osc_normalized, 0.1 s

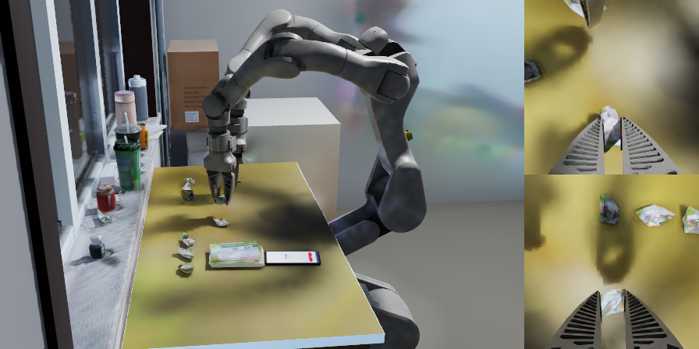R 442 -195 67, 5 1 -100, 13 -99 -1, 39. L 486 -11 67, -2 -5 -100, -90 43 0, 28. Camera 531 1788 811, -9 -93 -34, -100 10 0

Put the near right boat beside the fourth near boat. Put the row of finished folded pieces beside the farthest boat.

[0.008, 0.005, 0.003, 0.000, 0.000, 0.000, 0.38, 0.000, 0.000, 0.000, 0.000, 0.000, 0.000, 0.55]
